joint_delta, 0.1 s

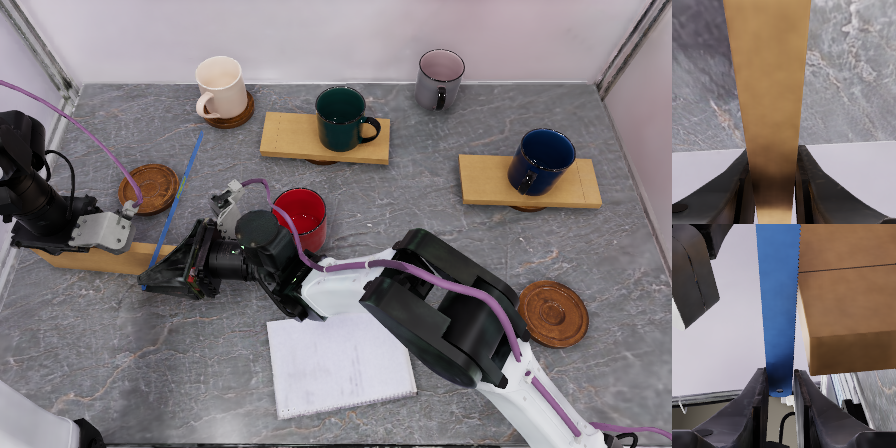R joints 55 139 83 51 -28 89, 258 263 108, 12 99 -8, -5 -8 -100, 12. L joints 15 103 77 -63 0 110, 322 425 84, 2 2 -100, -99 10 -1, 16. Camera 1 -5 718, 49 0 -87, 0 -100 -1

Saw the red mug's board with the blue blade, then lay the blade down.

R501502519524490505488 L499503488506489494484
